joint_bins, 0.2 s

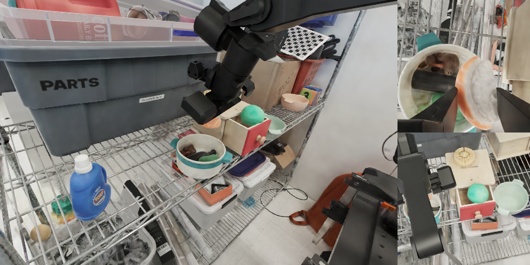R joints 7 143 130 -53 7 -2, 577 49 138, 41 -8 -91, 11 -99 13, 28. Camera 295 364 343, 61 -61 -51, -66 -74 9

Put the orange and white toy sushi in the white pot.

128 128 126 129 128 128 66
